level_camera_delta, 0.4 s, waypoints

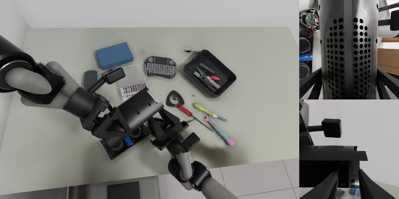R 46 399 126, -59 -41 69, 77 -1 64, 29. L -32 393 79, 73 61 -30, 41 -75 -52, 73. Camera 607, 9 93 36, 100 -10 0

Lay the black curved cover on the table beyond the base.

R497497505500500501489 L500500500500500500459
